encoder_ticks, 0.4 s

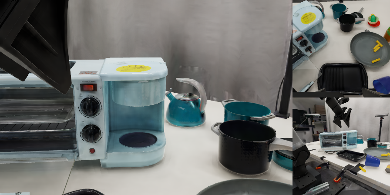R joints -1 72 71 -40 1 0, 341 -7 265, 76 -3 -65, -3 -100 1, 74. Camera 194 -268 329, 73 61 -29, 64 -77 0
2041,2868,2857,1595,2060,2050,74

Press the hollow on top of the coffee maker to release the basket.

2093,2920,2880,1659,2069,2066,15
